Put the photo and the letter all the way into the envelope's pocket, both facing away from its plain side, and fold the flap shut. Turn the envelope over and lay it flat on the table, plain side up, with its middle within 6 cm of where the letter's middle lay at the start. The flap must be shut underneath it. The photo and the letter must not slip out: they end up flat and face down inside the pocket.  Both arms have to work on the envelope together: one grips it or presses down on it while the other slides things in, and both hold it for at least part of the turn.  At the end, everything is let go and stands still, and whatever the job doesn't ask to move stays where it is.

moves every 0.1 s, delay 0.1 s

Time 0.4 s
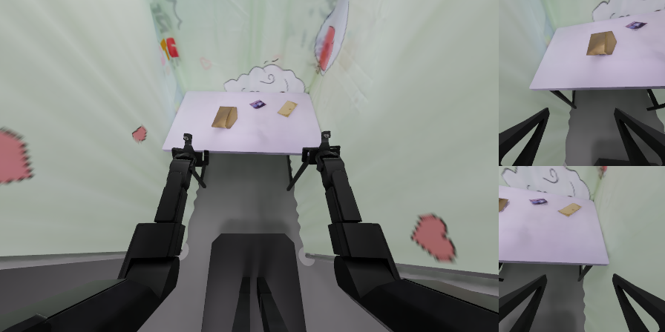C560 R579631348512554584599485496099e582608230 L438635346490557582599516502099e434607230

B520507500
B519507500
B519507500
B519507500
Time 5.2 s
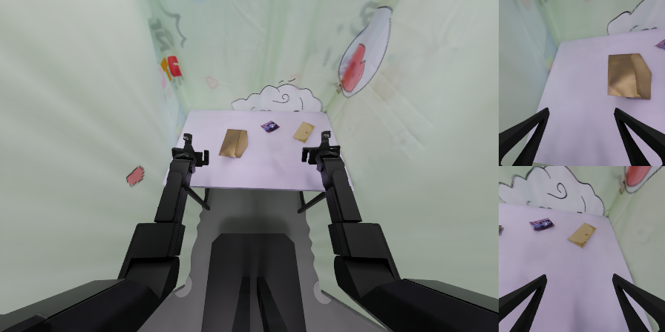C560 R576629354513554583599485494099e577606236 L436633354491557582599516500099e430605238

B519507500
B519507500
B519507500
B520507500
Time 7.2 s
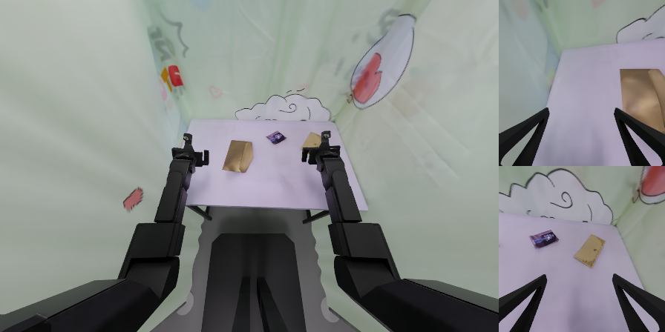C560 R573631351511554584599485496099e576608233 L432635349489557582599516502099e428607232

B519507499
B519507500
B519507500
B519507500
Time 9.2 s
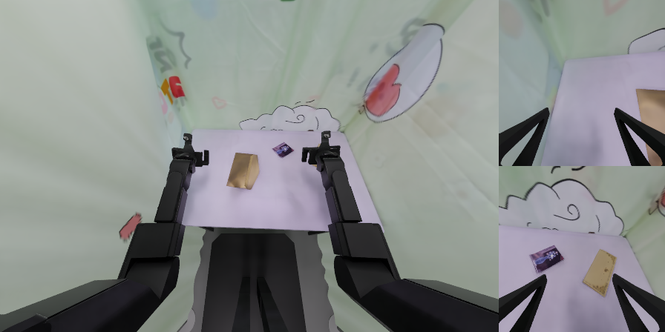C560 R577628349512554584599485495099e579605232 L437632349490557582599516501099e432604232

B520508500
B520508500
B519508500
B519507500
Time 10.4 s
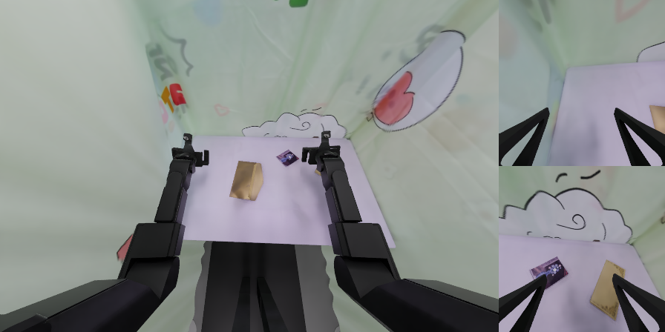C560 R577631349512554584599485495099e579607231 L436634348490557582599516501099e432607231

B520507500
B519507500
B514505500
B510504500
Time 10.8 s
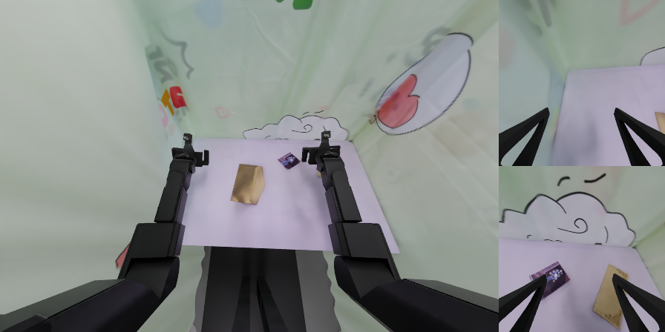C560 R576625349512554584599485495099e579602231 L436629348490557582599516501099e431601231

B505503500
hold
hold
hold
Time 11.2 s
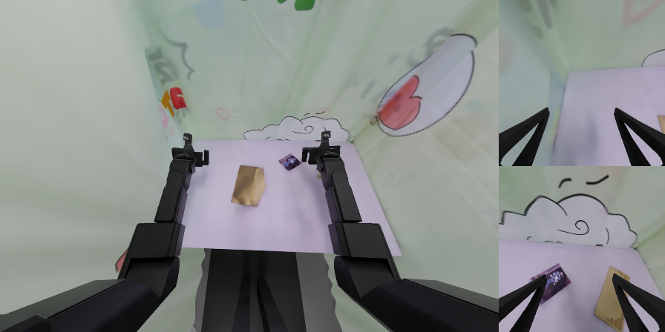C560 R576630348512554584599485495099e577607231 L435634347490557582599516501099e430607231

hold
R498506500495505503494 L511506495496503494488
R495512498491509506494 L522512489492506488488
R489512501490510508491 L524512488492507486482
R490513502489511508494 L524512486492506486489
R494515501489512507491 L523514484491506486482
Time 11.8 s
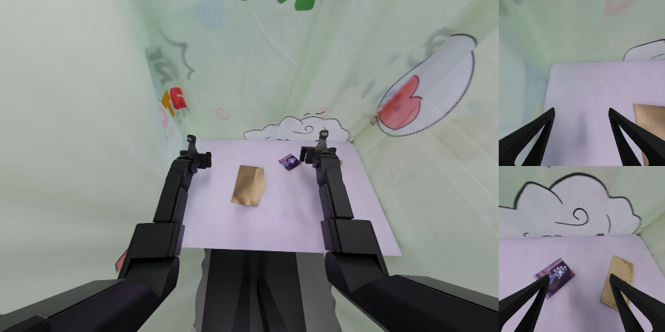C560 R574634347517565574598491485089e571608233 L444638344507565575600499491078e430607231

R493516500489511507494 L526516483490507485488
R492517500489511508490 L525518484490506486481
R493517500489511508493 L525521483489506486488
R492516500488511508491e491497520 L527522483489506485482
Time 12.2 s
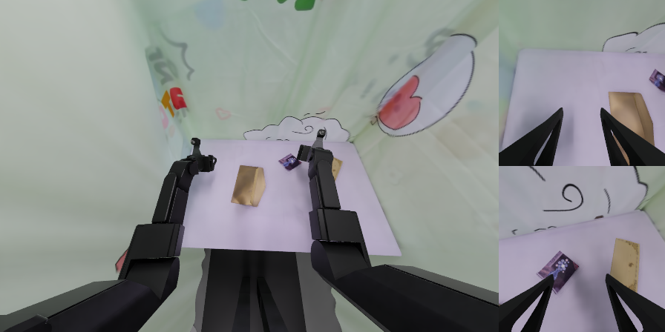C560 R572639346521577560595498469076e564608240 L454642339529571565596478482053e431607230

R492516499488511508494e494496521 L526520484489506485489
R490516500488509507490 L526520485489506485481
R489517500488510507494 L526519486489506486488
R486518500488510508491 L526518488489506485482
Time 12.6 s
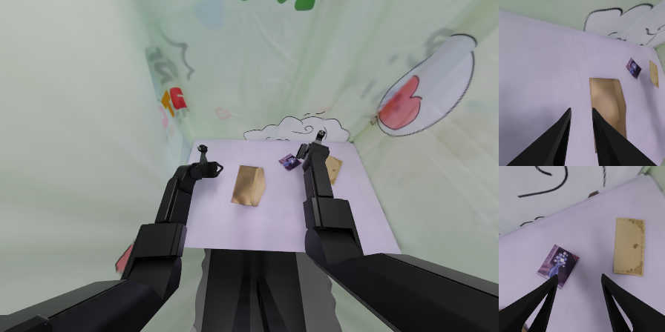C560 R570644345522588543588501453063e561607247 L465649331550571549587455477028e432607230

R489518499488510508494e497493523 L527514491491506485489
R496512499493506504500e505495515 L517510497494503492494
R496510500493504503494 L516510496494503492488
R497511498492506504494 L520507495494504490488
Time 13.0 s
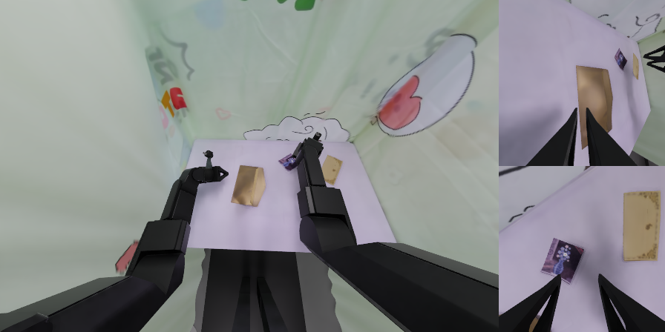C560 R566649344518594529582502442055e558605254 L472654326564567537576440477007e433607232

R496510501493506504500 L519509496494504491500
R497507500495504503500 L515506498496503494500
R493510498493505504493e505494513 L507504501498501497500
R492512497492507505493e505493516 L506499502
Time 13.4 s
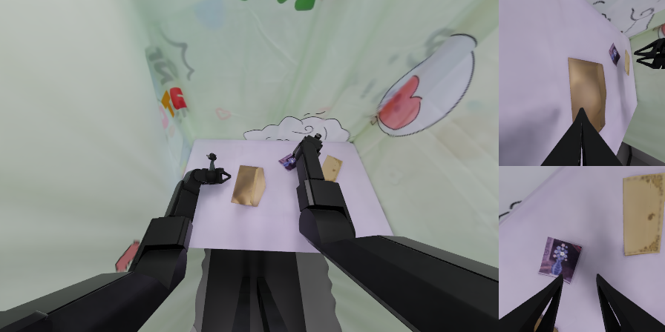C560 R566652344515597520576501435048e558603259 L476657324571563530570432478000e434607235

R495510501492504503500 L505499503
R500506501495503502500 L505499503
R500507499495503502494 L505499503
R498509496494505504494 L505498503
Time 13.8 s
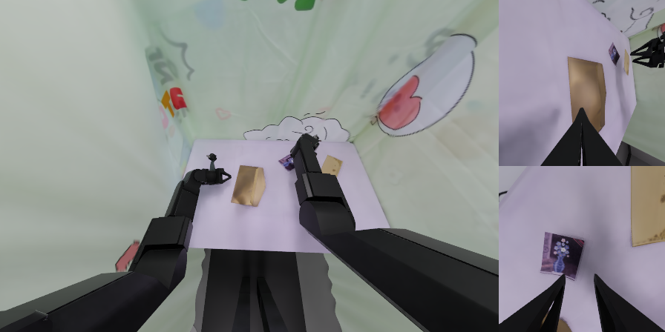C560 R563654344512599512572499431041e558600264 L476657324572563530569431478000e434607235

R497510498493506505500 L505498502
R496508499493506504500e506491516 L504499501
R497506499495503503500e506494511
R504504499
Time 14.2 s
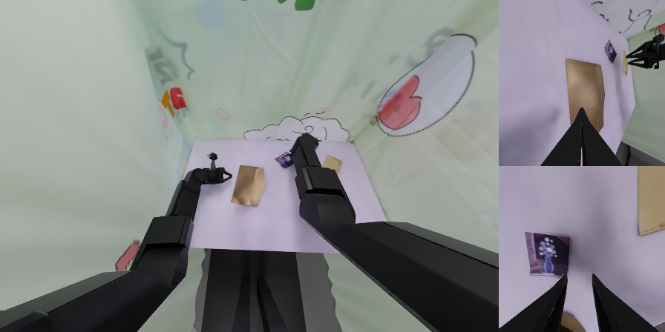C560 R561657343505600503566499425037e558598268 L477656325572562530569431478000e435607235

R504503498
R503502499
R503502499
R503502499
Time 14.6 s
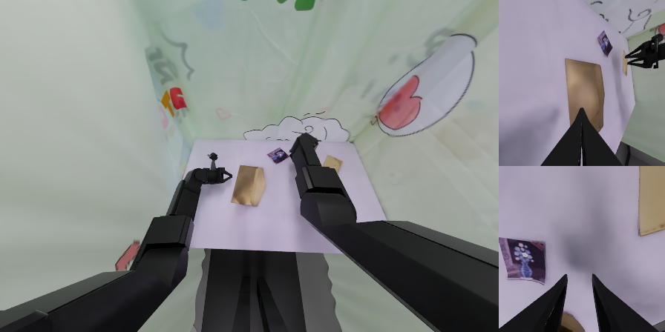C560 R561657343506600502566498425037e559598269 L478656325572562530569431478000e435607235

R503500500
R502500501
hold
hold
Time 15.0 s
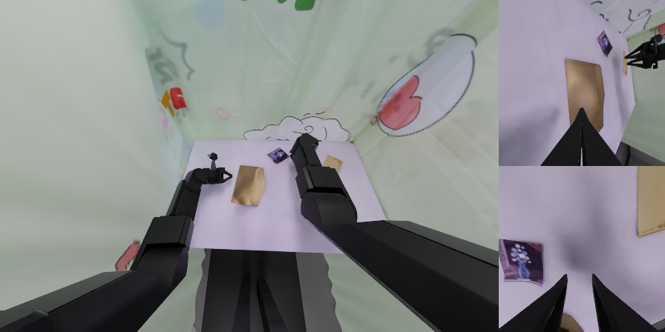C560 R562658343506600501566497425037e559597269 L478656325572562530569431478000e435607235

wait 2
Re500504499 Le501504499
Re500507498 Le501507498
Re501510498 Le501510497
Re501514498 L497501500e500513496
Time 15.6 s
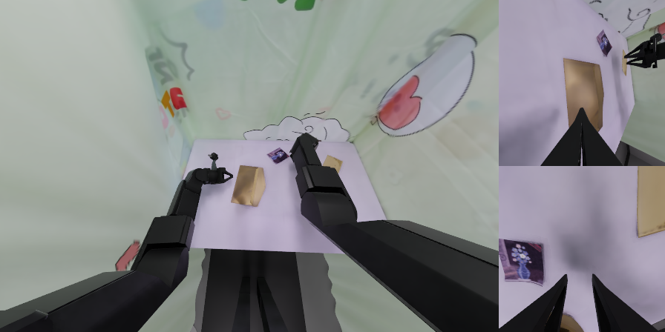C560 R562658343506600501567497425037e559597269 L478656325573562530568430478000e435607235

Re502517497 L497501500e500516495
Re502520497 L497501500e501519494
Re502523497 L497501500e501522493
Re503526497 L497501500e502526493
Re503529496 L498501500e502529492
R502506506504500498500e504532497 L501501505505499499500e502531492
R502516501e504533498 L503515499e502533493
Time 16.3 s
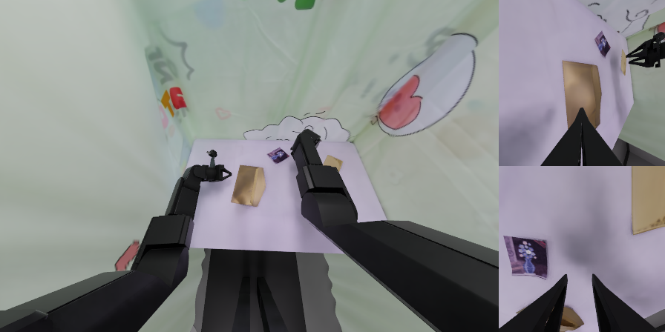C560 R562652343505600501566497425037e560598269 L477652326572563529569431478000e435608235

R501519500e504533498 L503518497e503534492
R502518501e503531498 L503518497e503532492
R502519500e503529497 L503518496e502529492
R501520499e502527497 L502520495e501527493
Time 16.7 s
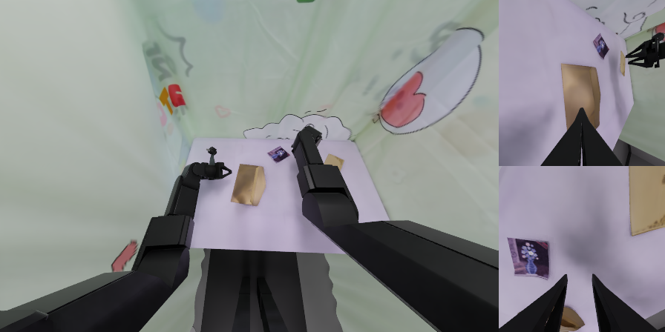C561 R561650343506600502566497425037e559599268 L477649325572562530569431477000e435609234

R500520498e501525497 L501519497e500524496
R499518498e501523498 L501516499e501522498
R499516498e501521498 L501514499e501520498
R500514499e501519498 L501512499e501518498
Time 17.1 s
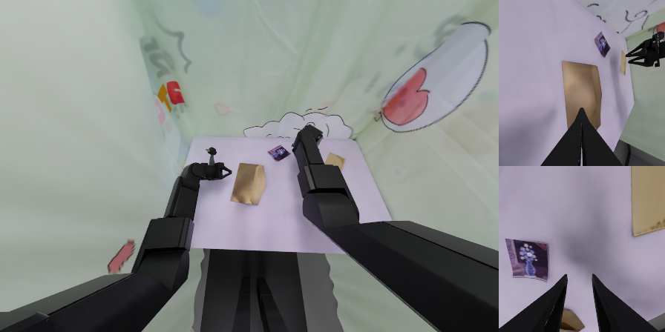C560 R563651350506600502566497425037e561601275 L479650331572562530569431477000e437612239

R501512498e502517498 L501511499e501516498
R500510498e502515498 L501509499e501514498
R500507499e502513498 L501507499e501512498
R500506499e501511498 L501505499e501510498
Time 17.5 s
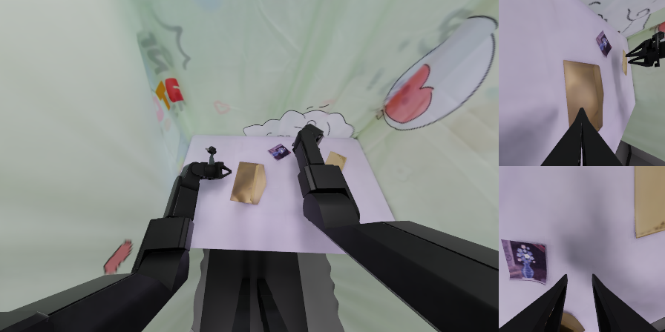C560 R565646347507600502567497426037e565597272 L481645327572562530569431478000e440607235

R500504499e501509498 L501503499e501508498
R500502498e501507498 L501501499e501507498
R499501498e501507498 L500501498e501507497
Re501508498 Le501507497
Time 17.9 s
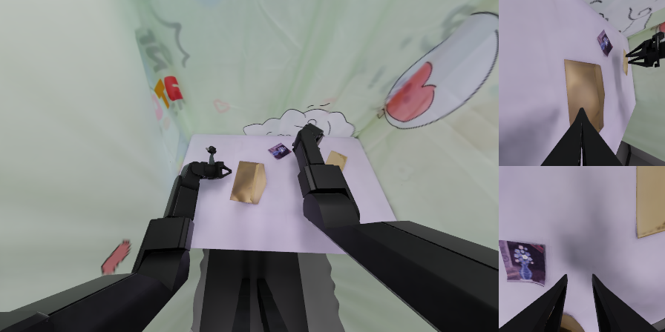C560 R565645347507600502567497426037e565597272 L482644327572562530569431478000e441607235

R500501498e502507498 L500501498e501507497
Re502507498 Le500507498
Re502508499 Le500508498
R500502502e501508500 Le500508498
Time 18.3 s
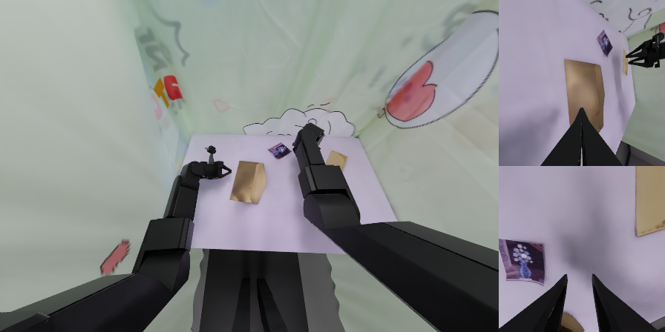C560 R561642343507600501567497426037e561595269 L477641325572562530569431478000e436605232

R499503500e501507500 L500502499e500507498
R500502501e501505500 Le500505498
Re501504499 Le500504499
Re501503499 Le500503499
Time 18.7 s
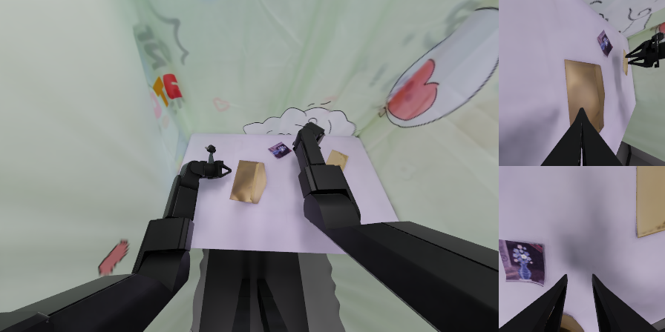C560 R561641344507600501567497426037e561595269 L477640325572562530569431478000e436605232

Re500502500 Le500502499
hold
hold
hold
hold
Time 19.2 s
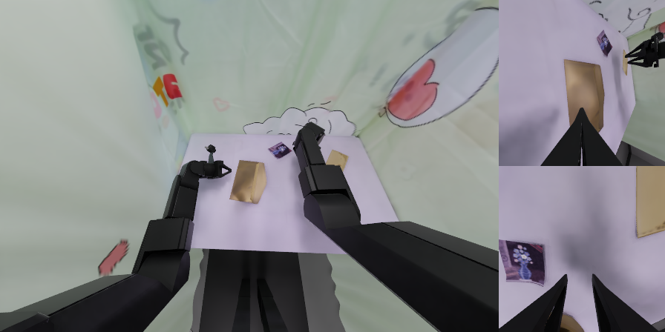C560 R561641344507600502567497426037e561595269 L477640325572562530569431478000e436605232

hold
R489502508501497501500 L508514495
R479503515501495501500 L515526491499499500500
R481504510499496501500 L513524489
R475503512499495502500 L510525488496501500500
R477505514499495501500 L508522493
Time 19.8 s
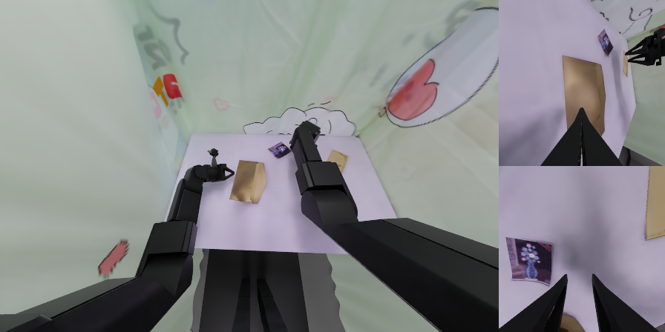C560 R558642347508600504570497428037e559593272 L480644323572560533568430479000e438606230

R477505511498496501500e495490517 L507521493498501501500
R477504510499496502500e497491515 L507516493497501501500
R486504508499496499500 L504512494498502502500
R487504506498497500500 L503510496
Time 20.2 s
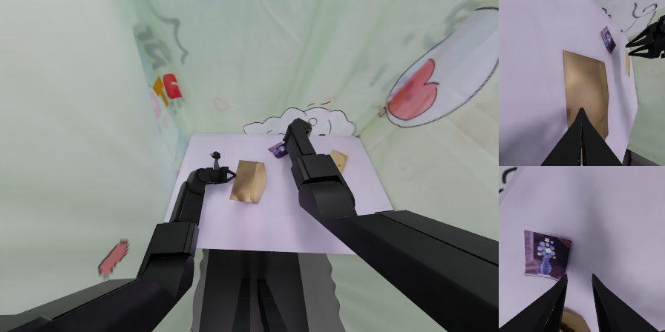C560 R551642352506600504573498432037e557590277 L482648323572560533568430479000e439606230

R486503506499497500500 L502511496
R485502506500497501500 L501510497
R485503504499497501500 L501509497
R490503502e502495508 L501511497
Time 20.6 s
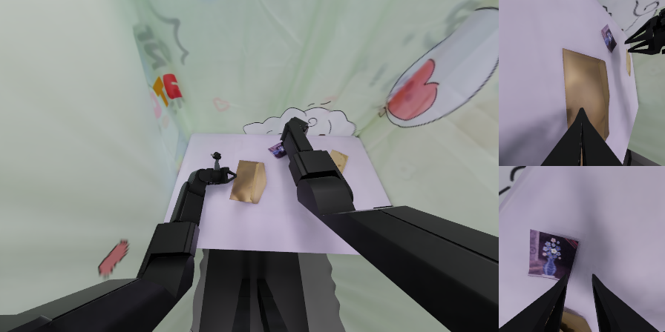C560 R549643354507600504575497434037e556588279 L483648322572561533568430479000e439606230

R492502502e505496507 L501512497
L500511499
R505501501 L499510500
R502501500 L499508500
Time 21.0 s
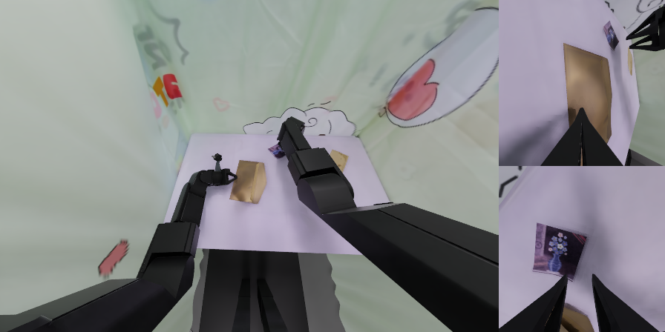C560 R545643354506600503576498435037e556587281 L483651321572561532568430479000e439606230

L498506501
L498504501
L498504501
L498504501
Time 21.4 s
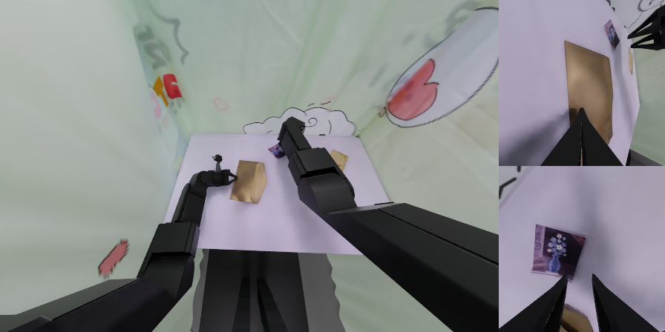C560 R546643354506600503576497435037e556587281 L483652321573561532568430479000e439606230

L498504501
L498505500
L499504500
L499504500
L499504500
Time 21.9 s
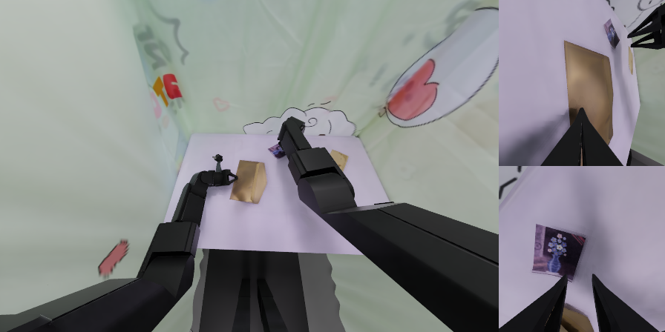C560 R546643354506600503576497435037e556586281 L484652321573561532568430479000e439606230

L499504499
L499504499
L498503499
R500511501 L498503499
R500519501 L498504499
R499519497 L498504499
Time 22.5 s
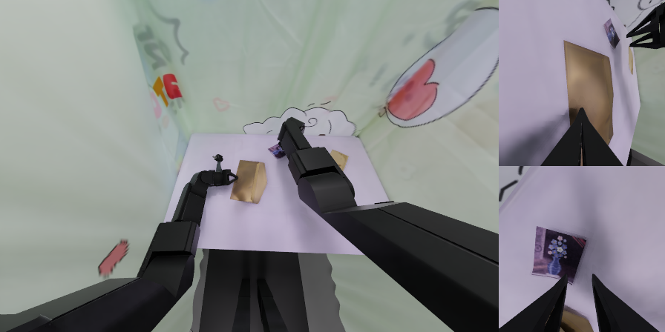C560 R546645355507600505576497435037e556586281 L484652321573561532568430478000e439606231

R498518496 L498503499
R495515498499499502500 L498504499
R494513498 L498503499
R494509499 L498504499
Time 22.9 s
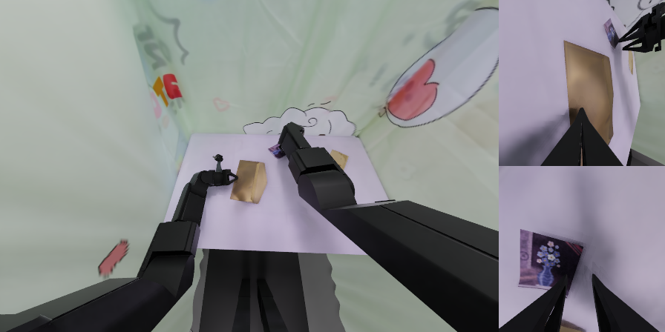C560 R548651355507600503577496436037e556585282 L484652321573561532568430478000e439606231

R494509499 L498504499
R493509500e501498504 L498504499
R494508499e501498504 L498504499
R500507500 L498504499
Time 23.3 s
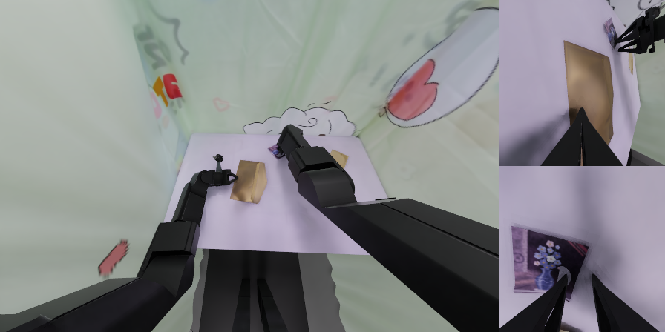C560 R546654355504600503576499435037e556584284 L484652321573561532568430478000e439606231

R500508499 L498503499
R499508496 L498504499
R498507495 L498504499
R497506496 L498503499
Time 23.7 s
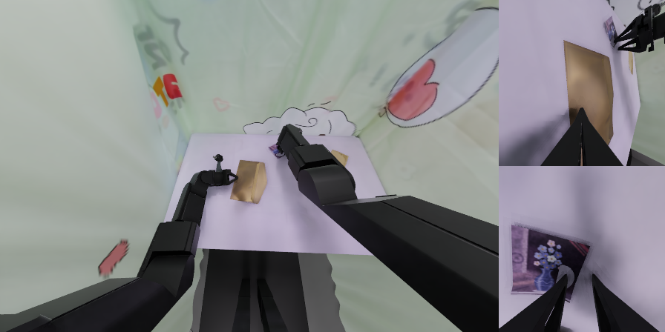C560 R546654356506600504577498436037e556583285 L484652321573561532568430478000e439606231

R497506496 L498503499
R498506495 L498503499
R498506495 L498503499
R499505497 L498504499
R499505497 L498503499
R500504497 L498503499
R499504497 L498504499
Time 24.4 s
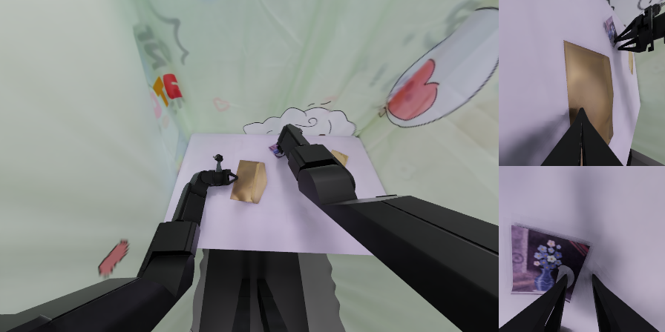C560 R546654356506600504577498436037e556582285 L484652321573561532568430478000e439606231

R500504497 L498504499
R500504497 L498504499
R499504497 L498504499
R499504497 L498504499
R500504497 L498504499
R500504497 L498504499
R499502497496500495500 L498503499
R499499497493500491500 L498503499
R500500487494491493500 L498503499
R502502477497484498500 L498503499
R505503475503482499500 L498503499
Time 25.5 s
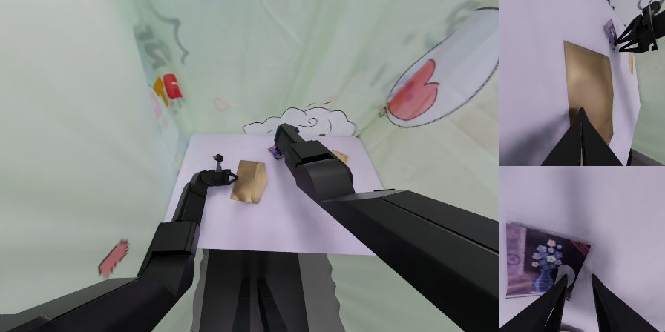C560 R545654352512599496581488442037e554581286 L484652321573561531568430478000e439606231

R510501474503482499500 L498504499
R508502474502482499500 L498503499
R500500500500500500500 L498504499 B500500500
R500500500500500500500 L498504499
